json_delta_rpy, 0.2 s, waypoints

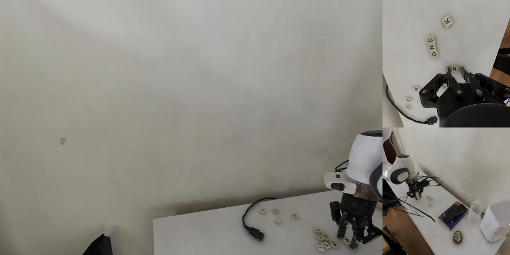R 399 -92 15, 0 0 -100, -99 10 0, 36. Camera 121 527 529, 89 -34 -30, -36 -93 -1

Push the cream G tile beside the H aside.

{"arm": {"position": {"x": 0.4, "y": -0.1, "z": 1.8}, "rotation": {"roll": 0.1, "pitch": 0.1, "yaw": 0.1}}}
